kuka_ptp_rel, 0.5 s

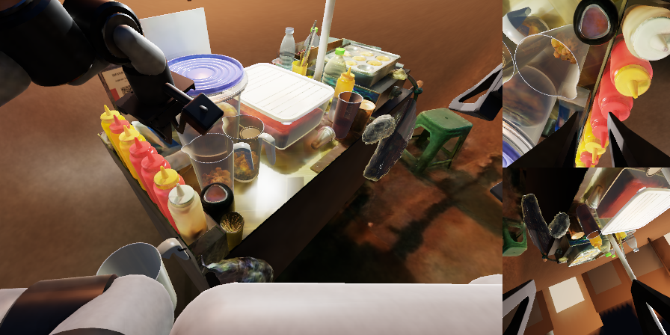R joints 46 65 125 -145 25 -42 -83, 320 -249 346, 78 2 -63, 29 88 39, 89. L joints 44 106 104 -137 31 14 -99, 393 206 269, 19 2 -98, -84 53 -15, 27. Torso joints 679. Base. Camera 65 60 516, 70 1 -71, 1 -100 0

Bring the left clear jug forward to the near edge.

R: PTP_REL {A1 0.45, A2 -1.05, A3 -0.28, A4 -0.88, A5 -0.81, A6 -0.40, A7 0.95}
L: PTP_REL {A1 -1.44, A2 9.61, A3 -10.07, A4 4.64, A5 3.33, A6 6.30, A7 4.25}
L: GRIP(26.6)
